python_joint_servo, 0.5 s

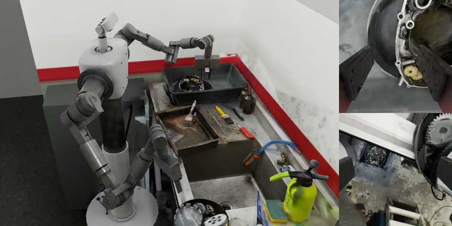R joints 133 -60 -93 -114 42 137 -18, 400 -436 132, 25 -1 -97, 60 -78 16, 94. L joints -136 -57 131 -95 -45 120 45, 522 563 168, -5 21 -98, -98 -17 1, 49. Camera 502 -1558 1305, -9 82 -56, 99 11 0
right.servo_j([2.320, -1.044, -1.622, -1.991, 0.729, 2.388, -0.316])
right.gripper.move(0.094)
left.servo_j([-2.373, -0.993, 2.278, -1.661, -0.786, 2.096, 0.779])
left.gripper.move(0.049)

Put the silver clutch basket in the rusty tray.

left.servo_j([-2.496, -1.092, 2.308, -1.618, -0.807, 2.181, 0.730])
left.gripper.move(0.066)
